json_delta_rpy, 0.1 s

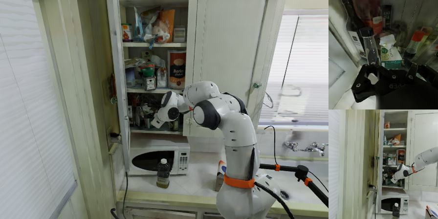R 800 -57 462, 91 -10 -39, -12 -99 -2, 87. Camera -240 526 978, 77 -52 -37, -55 -83 0

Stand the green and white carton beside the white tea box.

{}
